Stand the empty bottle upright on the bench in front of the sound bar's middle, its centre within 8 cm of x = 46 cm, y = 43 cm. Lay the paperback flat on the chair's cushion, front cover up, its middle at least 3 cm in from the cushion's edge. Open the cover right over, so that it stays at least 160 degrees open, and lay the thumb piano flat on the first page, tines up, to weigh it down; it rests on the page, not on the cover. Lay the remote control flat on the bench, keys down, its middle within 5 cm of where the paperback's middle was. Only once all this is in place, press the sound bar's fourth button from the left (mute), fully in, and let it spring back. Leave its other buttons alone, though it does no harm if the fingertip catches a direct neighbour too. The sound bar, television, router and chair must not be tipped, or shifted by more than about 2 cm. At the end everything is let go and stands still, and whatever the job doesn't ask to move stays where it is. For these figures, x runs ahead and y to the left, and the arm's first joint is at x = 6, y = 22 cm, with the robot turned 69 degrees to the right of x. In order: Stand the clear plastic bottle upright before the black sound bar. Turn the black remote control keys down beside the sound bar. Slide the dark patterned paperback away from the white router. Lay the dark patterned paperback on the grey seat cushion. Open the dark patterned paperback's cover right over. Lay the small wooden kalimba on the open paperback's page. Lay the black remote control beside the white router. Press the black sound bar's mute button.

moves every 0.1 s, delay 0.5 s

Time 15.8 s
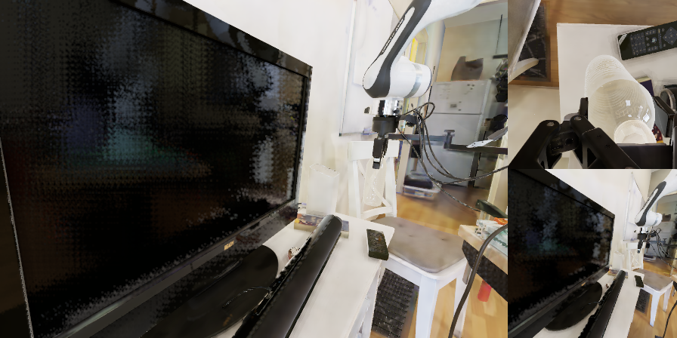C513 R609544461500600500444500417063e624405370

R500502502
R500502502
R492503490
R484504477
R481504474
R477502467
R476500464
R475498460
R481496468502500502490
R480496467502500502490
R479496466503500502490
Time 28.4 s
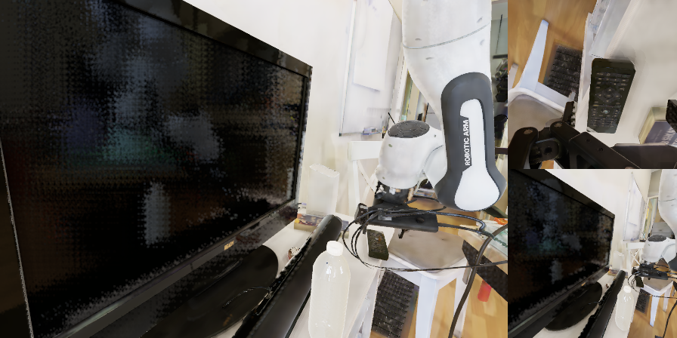C513 R595584414518588543405505531088e577437335

R503507502502503501500
R501505500501503501500
R501504499
R501504498
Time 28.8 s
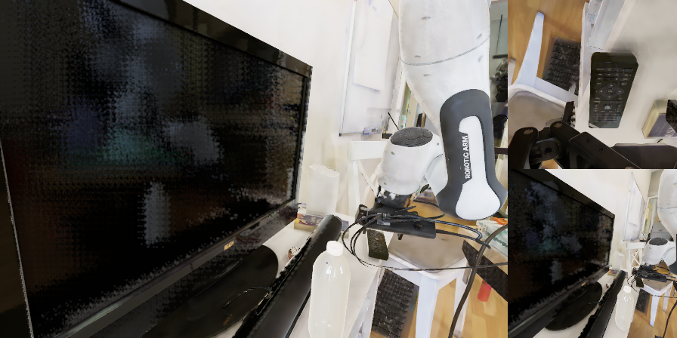C513 R596586416518586548406502533088e574442333

R501504498
R501503498
R501503499
hold
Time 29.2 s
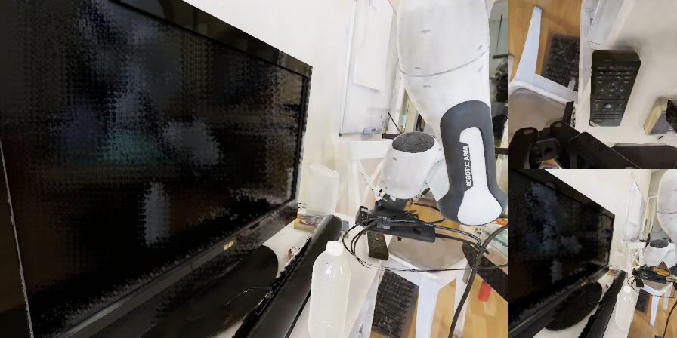C513 R597586417519585550406501534088e573445331

hold
hold
hold
hold
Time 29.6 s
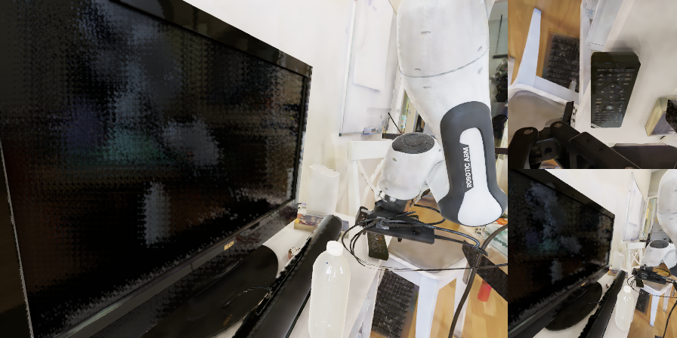C513 R597587417519585550407500536088e573446331

hold
R503511506
R506523513
R508532519
R508536523
R506533522
R504528518
R502519513501498501494
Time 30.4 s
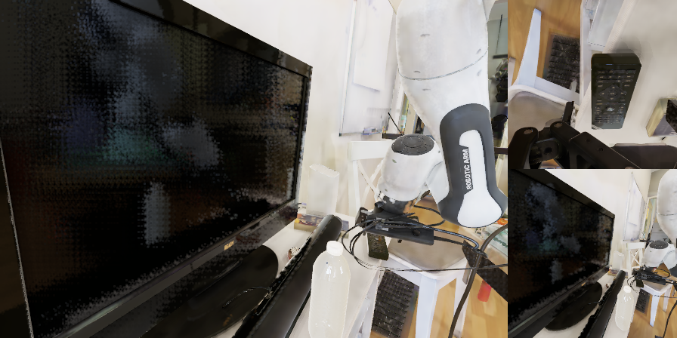C513 R597589417519585549407500536088e572448333

R499512509501498501494
R498507505501499501494
R497504503
R498502503
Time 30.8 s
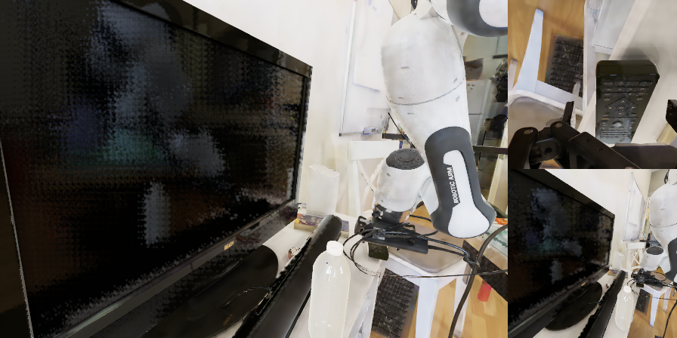C513 R600598423521585549407502537088e570456338

R498501503
R499500503
R499501503
R499500503500499502460
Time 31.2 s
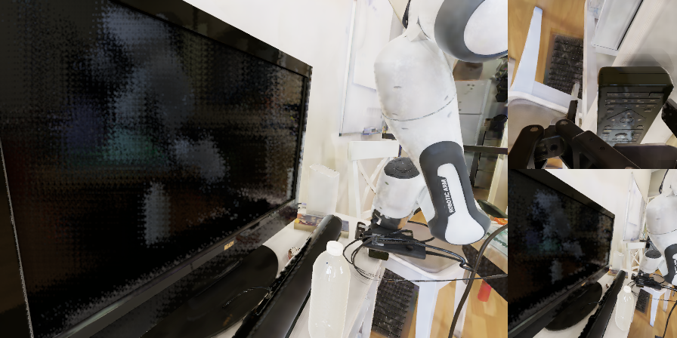C513 R601601424521585549407502536080e570461340

R499500503500499502460
R499500503500500502460
R500500502500500501460
R499500501500499500460
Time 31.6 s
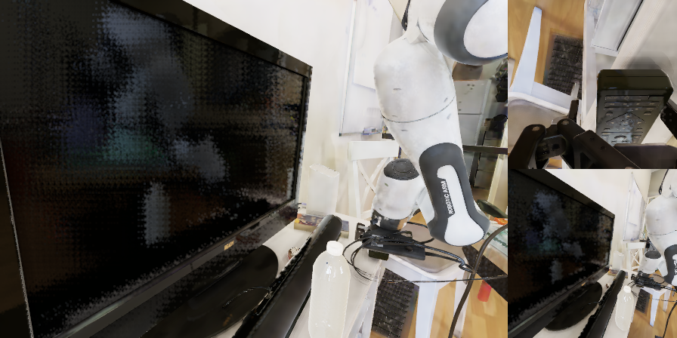C513 R601602425521585549407502536078e570462341

R499500500500499500460
R499500499500499500460
R499500499500499500460
hold
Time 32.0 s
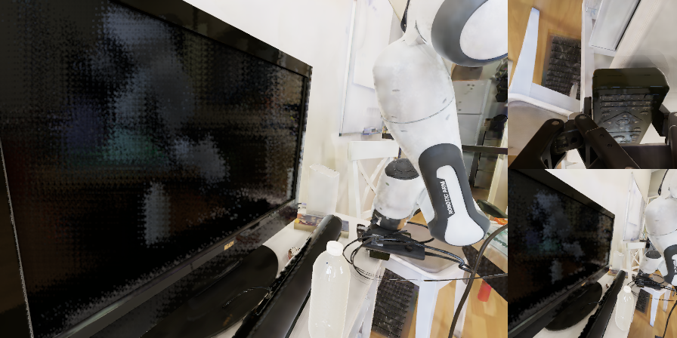C513 R601602425519585549407500537055e570462342

hold
hold
hold
R500484499
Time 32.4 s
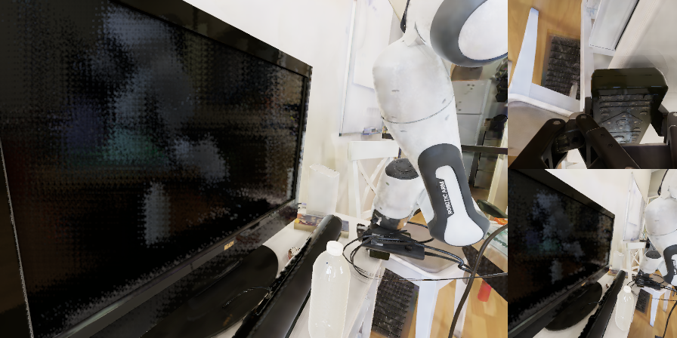C513 R601602425519585549407500536055e570462342

R500469498498500500490
R501452495492500503490
R502437491485501505490
R504436488482502506490
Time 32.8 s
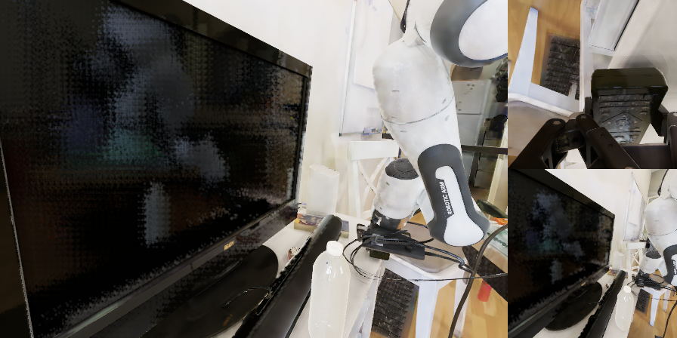C513 R600602425519585549407500536055e570461342

R506438487481503507490
R507452487486503504490
R506467486490502502490
R505481483493501500490
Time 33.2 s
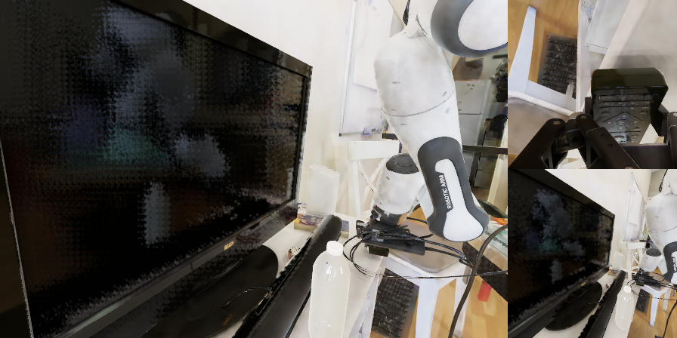C513 R599596425516587547406500533055e573453346

R505492482495501498490
R506497484496501497490
R506497488497501497490
R505495492498501498490
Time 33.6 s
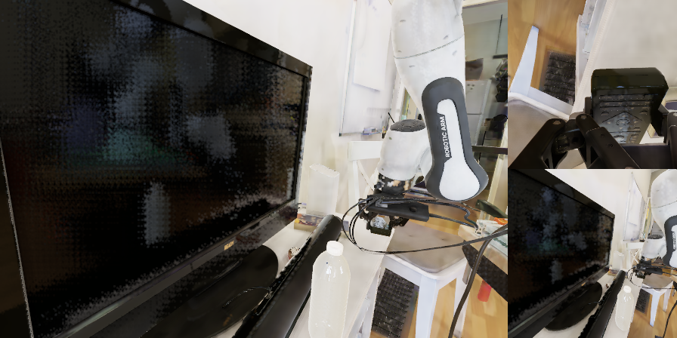C513 R599583427511593536406497535055e583433358

R502495495
R501495498
R501496500
R502498502
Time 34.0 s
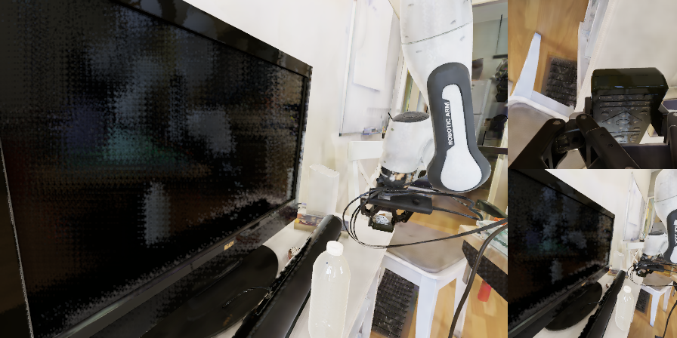C513 R600582423512594533406500535055e587428359

R502499502
R501501502
hold
R500502501
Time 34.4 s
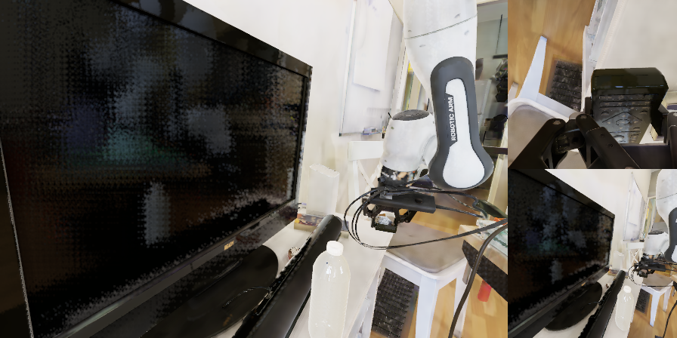C513 R600581422512594531406500535055e588426358

R500502501
R500502501
R500502501
R500502501
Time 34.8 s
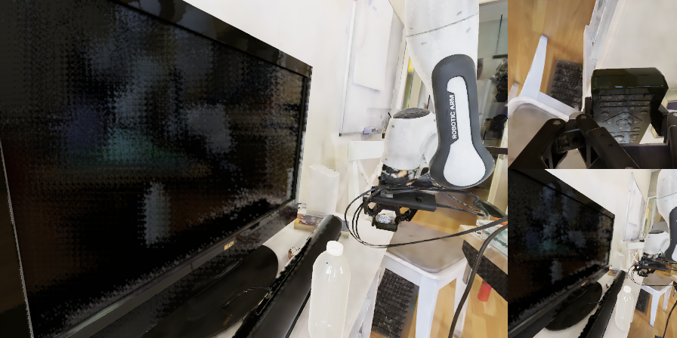C513 R600580422512594532407500536055e589425358

R500502501
R500502502
R500501502
R500501502
R495497498495501503490
R491493495489503506490
R487489490483505509490
R487483495485505510490
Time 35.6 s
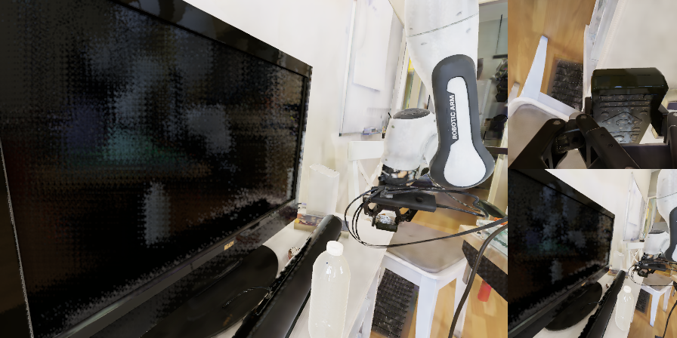C513 R601581422513594532407501536055e589426358

R485476499486505511490
R487474502489502509490
R486477496488501508490
R487478497489500507490
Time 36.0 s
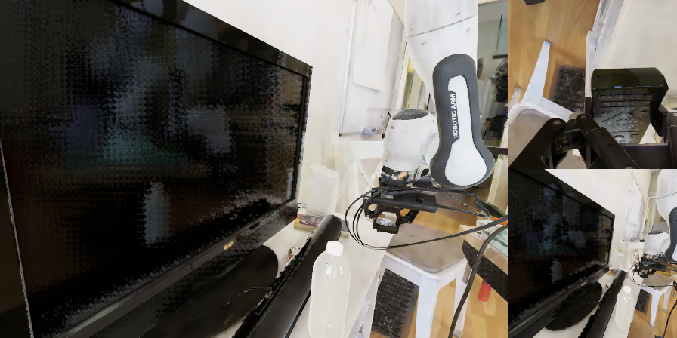C513 R600583418512596524407502537055e595423364

R487479495487501508490
R490480498490501507490
R488478497486502509490
R486476494483502511490
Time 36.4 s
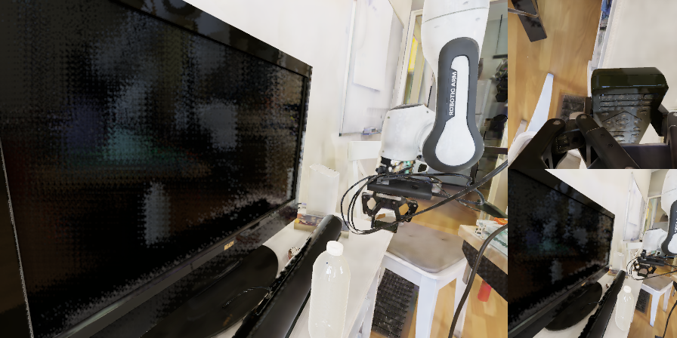C513 R597580417504599509410500543055e614415376

R482474491479503513490
R481473492477504514490
R480478491477503516490
R477484490476503517490
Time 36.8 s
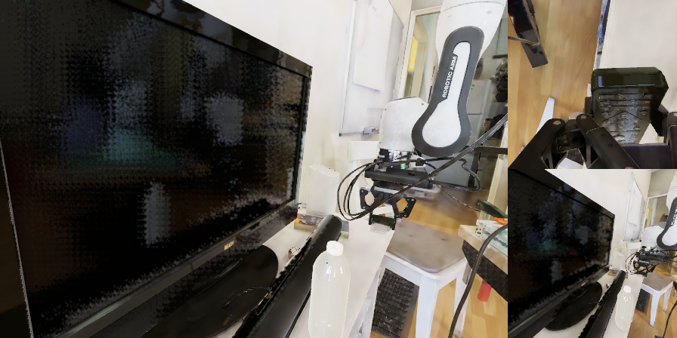C513 R594576414498600497411499546055e631412382

R474490487476502519490
R471494487476502520490
R469497487476502521490
R469499488476502521490
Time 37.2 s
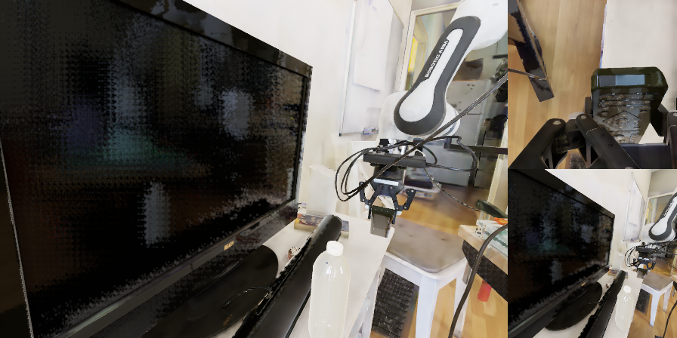C513 R591570409486595472414502552055e648413387

R468499488476502522490
R468498489475502523490
R468497490475502523490
R468497492476503523490
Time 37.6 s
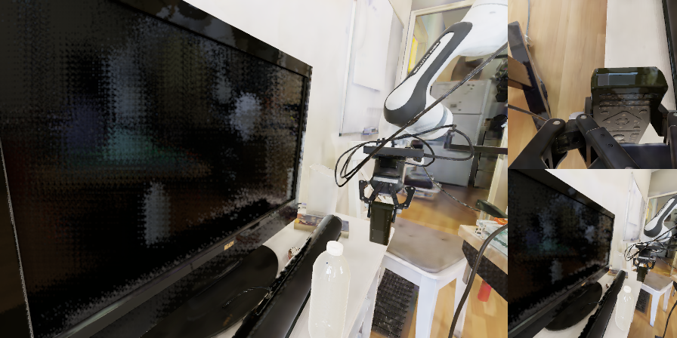C513 R587570403474583451415504553055e659421393

R470498493476503523490
R471498494476504523490
R472497494476504523490
R472497496476504523490
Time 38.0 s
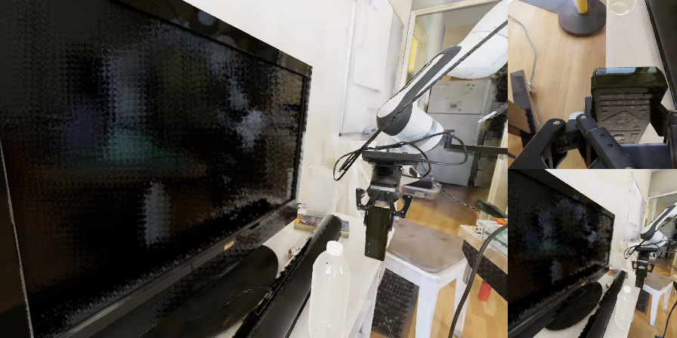C513 R582571397463567435415505553055e666433400

R477501502480504520490
R481507508485504517490
R489512518491504512490
R496514525496503509490
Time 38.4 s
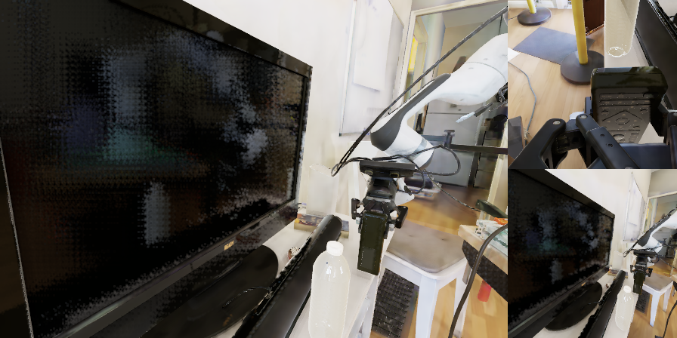C513 R576573390453539421415505553055e671452407

R503515534500503506490
R508519539504502503490
R511524541506502501490
R512526541508501500490
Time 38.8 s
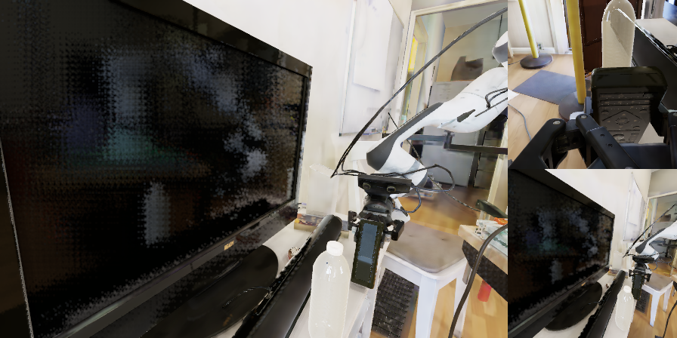C513 R573577387448521417416504554055e673465409

R511528538509501500490
R510527535510500499490
R507524531509500499490
R508528530511500498490
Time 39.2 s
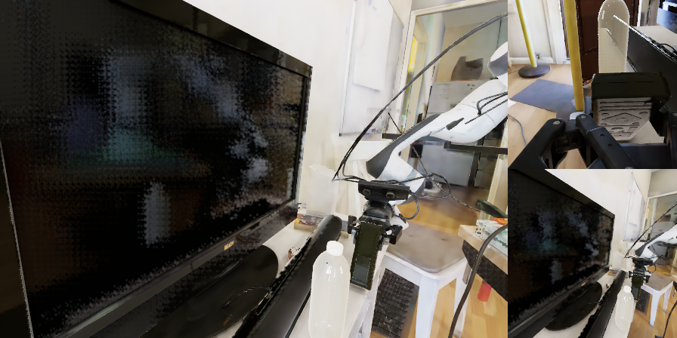C513 R577583395447521418417504555055e672472410

R508531530513501497490
R509533530514501496490
R508533529514501495490
R507532528514501495490
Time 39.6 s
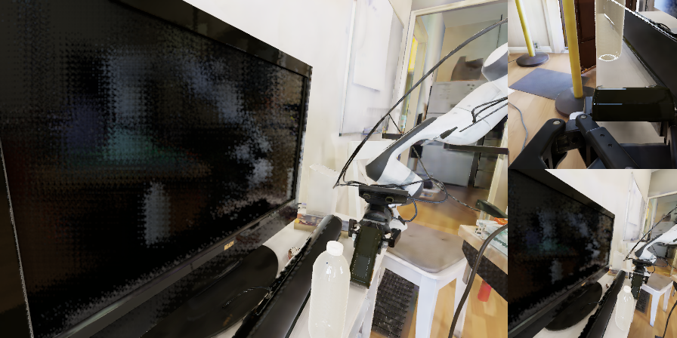C513 R579587399447523418417504555056e670473411

R507531527514501495490
R507532527514501495490
R507532526514501495490
R506531525514501495490
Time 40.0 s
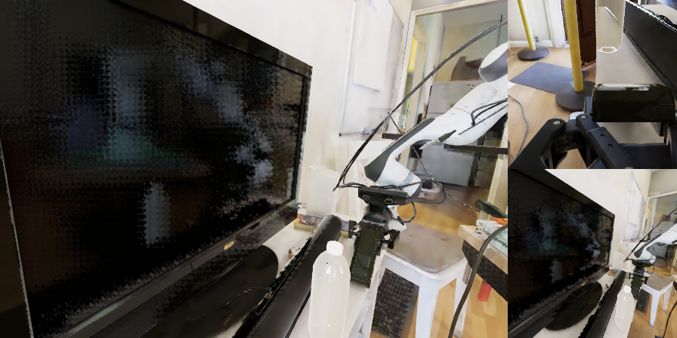C513 R580590401448527419416504554055e669474411

R505529525513501496490
R505528524512501496490
R504527523512501497490
R504526522512501497520
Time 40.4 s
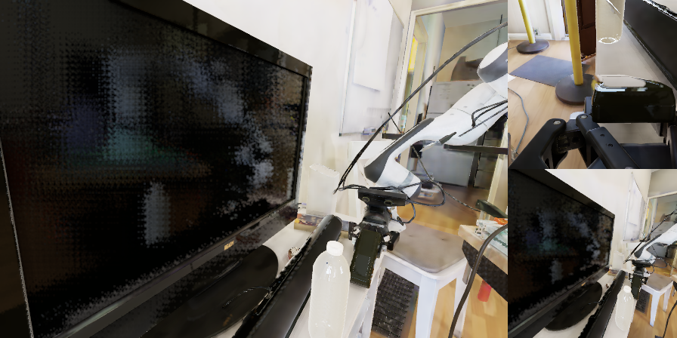C513 R581592402449530419416504554055e668474411

R503525522511501497521
R503523521511501497521
R499512516507501500513
R496503514505501502500
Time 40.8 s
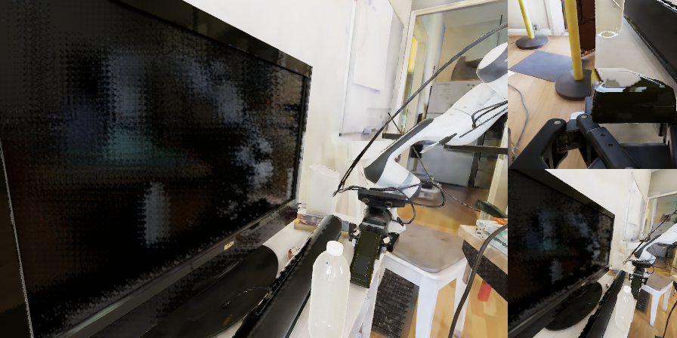C513 R581594403449532420416504555054e667474411

R495499514505501503500
R496498512504501503500
R496497508502501502500
R496496504
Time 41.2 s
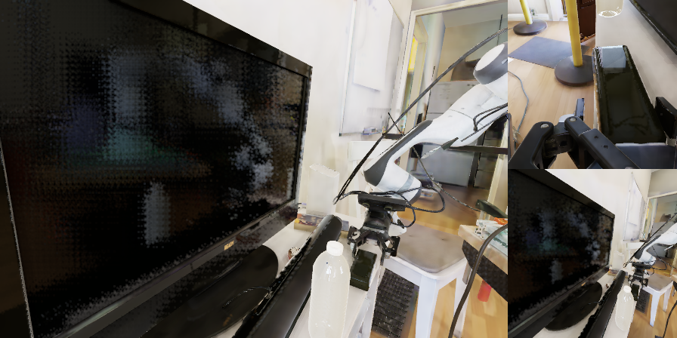C513 R583600405451539422416504555075e666474411

R496496502
R497496500
R499497500
R500498500
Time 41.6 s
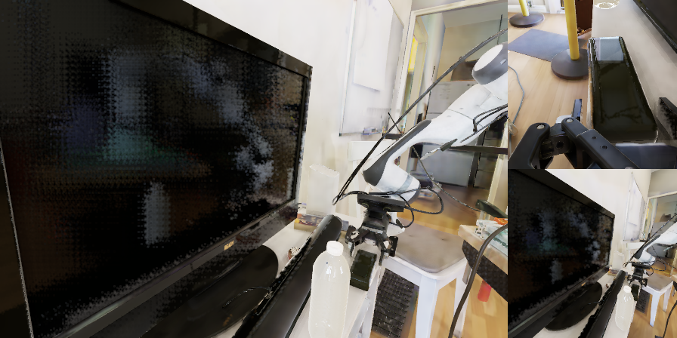C513 R583601408450541424416501555075e666474412

hold
hold
hold
R501499499
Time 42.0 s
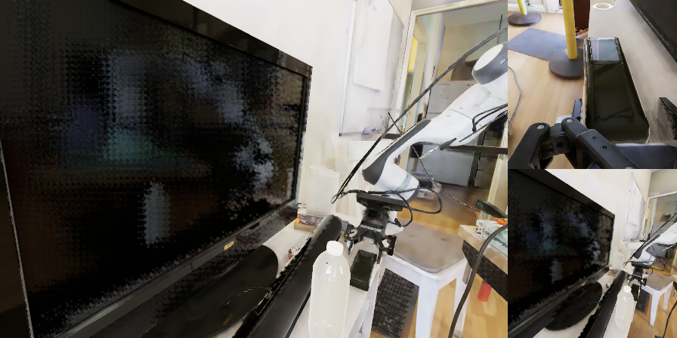C513 R582600409450541424417500555075e666474412

R502499499
R502499499
R502499499
R502499499
R502499499
R502499499
R501499499
R501499498
R508485507
R514471516
R521453528
R526440536
R528442542504503497480
R528449545507507493480
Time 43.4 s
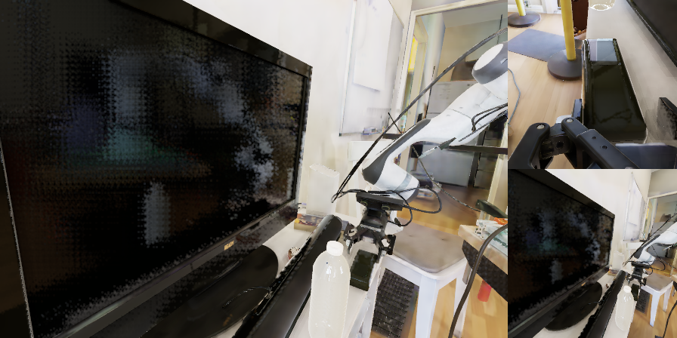C513 R582599410449541424417500556075e666472411

R524464536509509491460
R518476526508509490470
R511487518507509490479
R506493512506508491489
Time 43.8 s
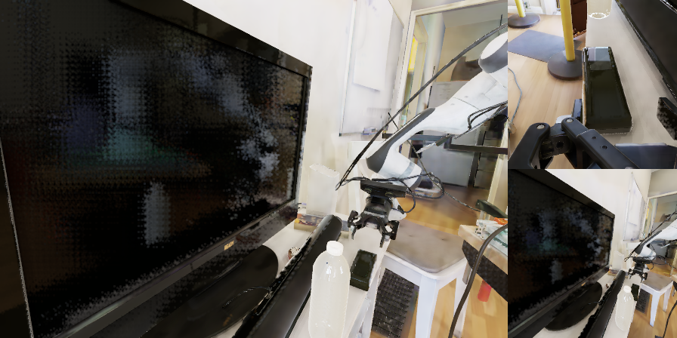C513 R590585422447544427419499558066e669462410

R503497507504506493500
R502498507503505494485
R502498507503505495485
R503498508503505495489
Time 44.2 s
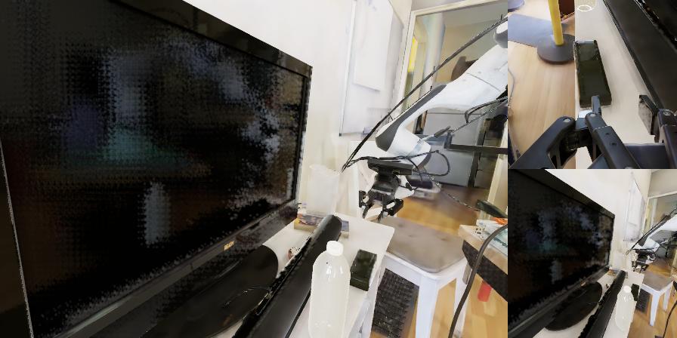C513 R596577432445554436424499565031e671450407

R504498509503505495500
R504498509503505495500
R504497509503505496500
R502498506502504496500
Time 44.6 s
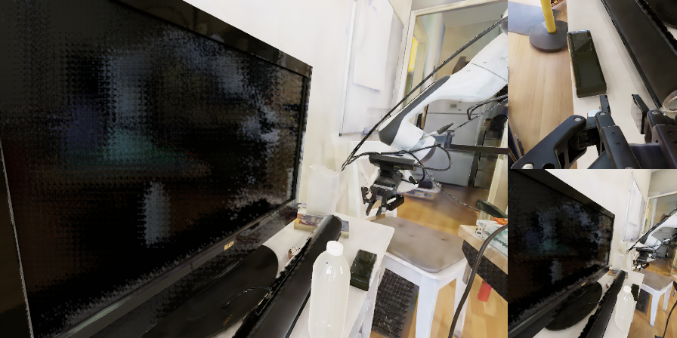C513 R597576434445559440426499567017e671446406

R500499503501503497500
R499500502500502498500
R498501501
R498501502
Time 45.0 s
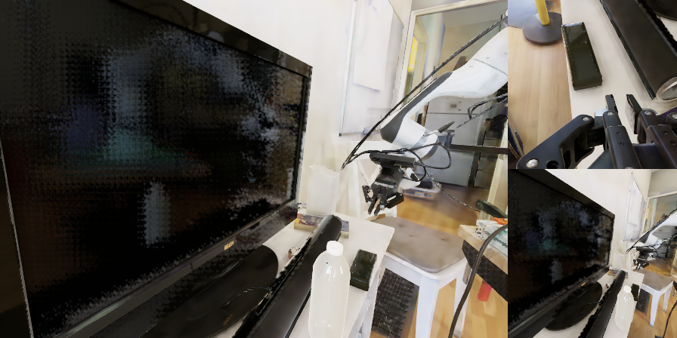C513 R599576437445563445429499570016e671443405

R498501502
R498501502
R498500501
R498500501
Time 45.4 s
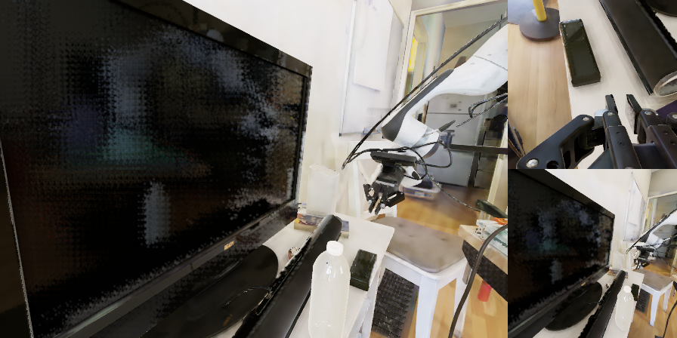C513 R599575437445563446429499570016e671442404

hold
hold
hold
hold
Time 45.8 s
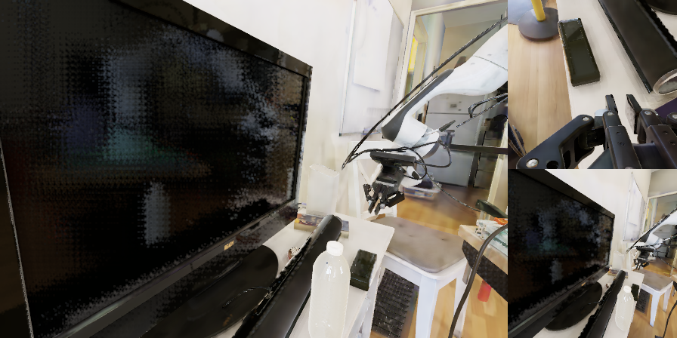C513 R599576438445564446430500571016e671442404

hold
hold
hold
R500501499e500500500
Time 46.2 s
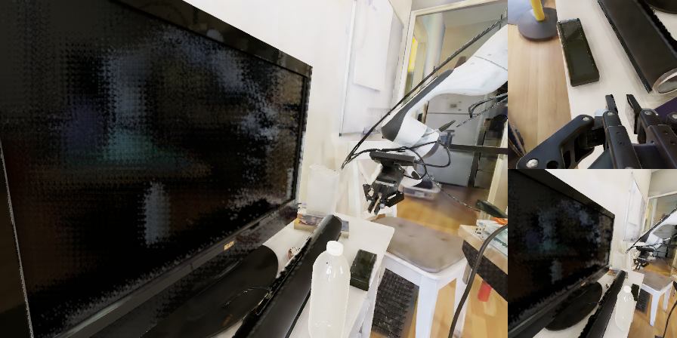C513 R599575438445564446430500572016e671442404

R499501498500500501500e499500501
R496502495500499503500e497500501
R493503493501499505500e495501502
R490504490502498508500e492501503
R489506488503497511500e489501504
R489507487504497512500e486501505
R489508487505497513500e484501505
R488508487507497514500e482501505
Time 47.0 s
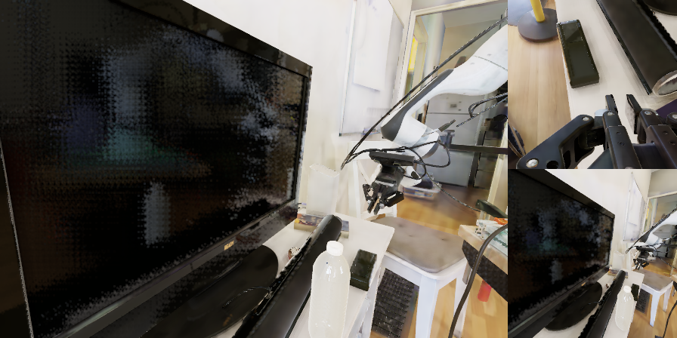C513 R598575437444563446430499572016e671442404

R487508487508497515500e481500505
R487508488510497516500e479500504
R488508489512498516500e478499504
R489507491513499516500e477498503
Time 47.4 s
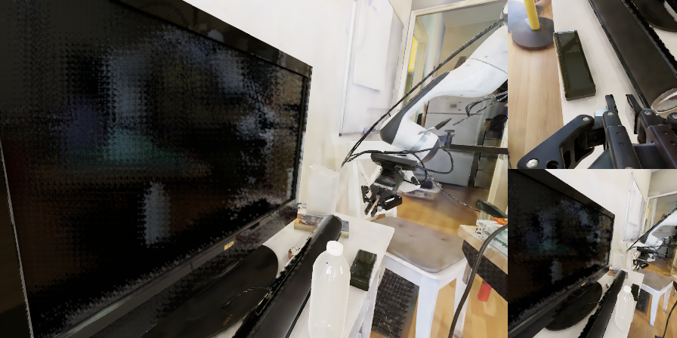C513 R594576433438558446430491571016e668442405

R490507493515500515500e477498503
R492507496517501514500e477497502
R493506498519501514500e476496501
R495506501521502512500e475495501
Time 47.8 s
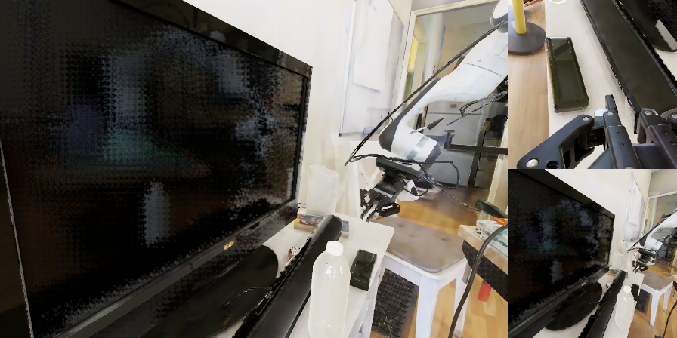C513 R589579429430551450432474569016e664443406

R497506504522502511500e475495500
R499506507523502509500e475494499
R501505509524502508500e476494499
R503504512525502506500e476494498
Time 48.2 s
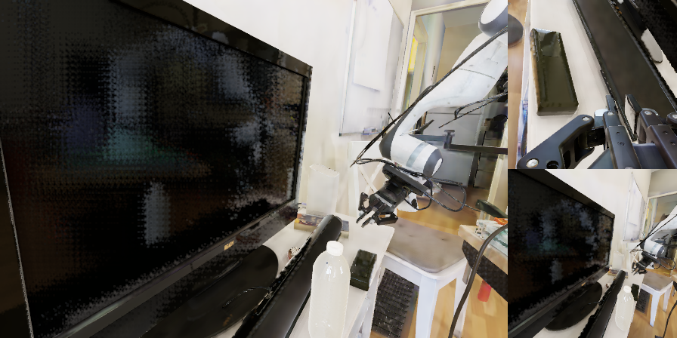C513 R585583428421547460440453564016e657444407

R505503513526503505500e477494498
R506503515526503504500e478494497
R508502516526502502500e479494497
R509502517526502501500e480495497
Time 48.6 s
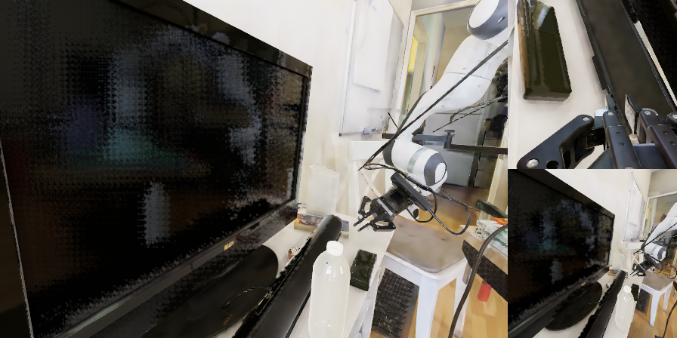C513 R584587430416548474447435555016e651443408

R510500518525501500500e481494496
R510499518524501499500e483495496
R510499517523501498500e484495496
R510498516521501498500e486495496
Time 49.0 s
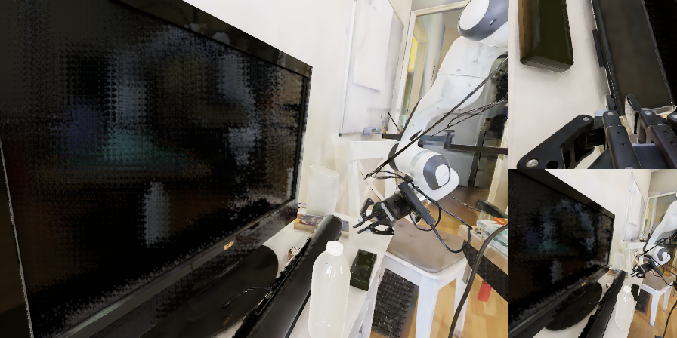C513 R586590434414551490450423540016e645443407

R509497514518500498500e487495497
R508496512516500498500e489496497
R506495510513499499500e491496497
R503494508510499500500e493496498
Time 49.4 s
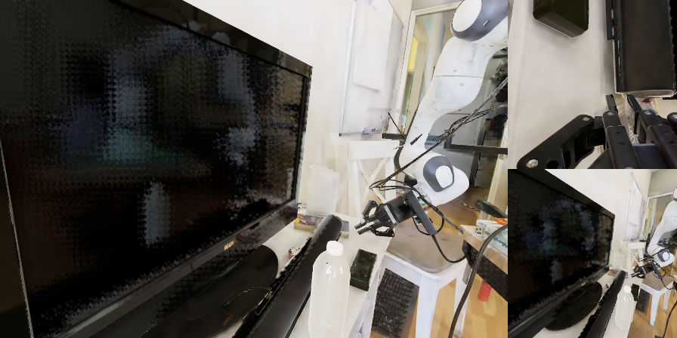C513 R589592439416554502448418525016e641443407

R501494505507499501500e495497498
R500494504506499501500
R499494503505499501500
R499494503505499501500
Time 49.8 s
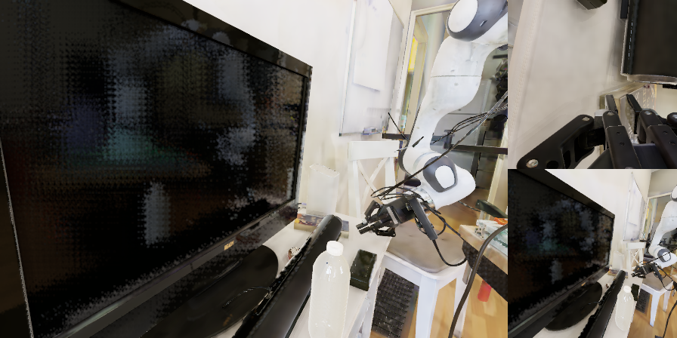C513 R592593442418556511445417514016e638442406

R499494503504499502500
R499495502503500501500
R500496501
hold
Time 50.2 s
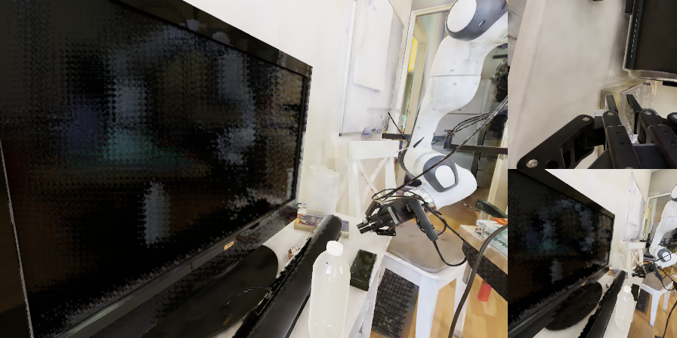C513 R593593443418556512445417512016e637442406

hold
hold
hold
hold
